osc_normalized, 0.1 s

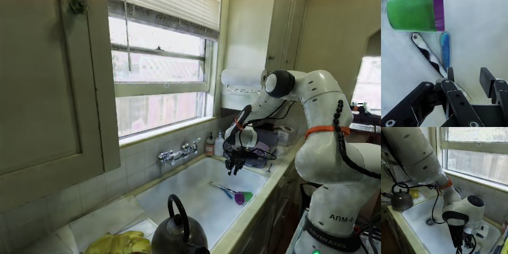R 500 -345 2, 8 12 -99, 47 87 14, 40. Camera 13 621 609, 64 -72 -28, -74 -67 3

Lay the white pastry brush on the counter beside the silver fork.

[0.059, -0.008, -0.072, -0.042, 0.018, 0.183, 0.10]
